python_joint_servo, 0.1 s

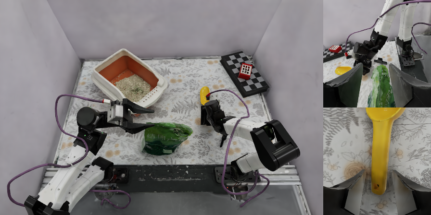R joints 25 82 28 5 16 18, 295 -202 26, 70 3 -72, 4 -100 0, 45. L joints -25 39 38 21 63 -7, 123 77 363, 1 -99 15, -98 -4 -20, 45. Camera -188 26 957, 51 2 -86, 0 -100 -2
right.servo_j([0.443, 1.427, 0.490, 0.094, 0.279, 0.322])
right.gripper.move(0.045)
left.servo_j([-0.439, 0.676, 0.655, 0.371, 1.105, -0.120])
left.gripper.move(0.045)

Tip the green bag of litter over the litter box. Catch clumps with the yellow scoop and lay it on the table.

right.servo_j([0.458, 1.291, 0.546, -0.112, 0.290, 0.341])
